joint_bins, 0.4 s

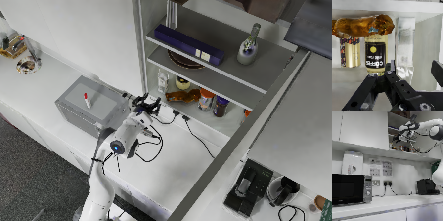R joints 6 -19 1 -85 6 144 -5, 564 82 770, 96 17 -21, -17 99 0, 59. Camera -42 -391 1862, 45 29 -85, 56 -83 1

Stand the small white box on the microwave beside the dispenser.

138 158 116 158 148 126 106 172
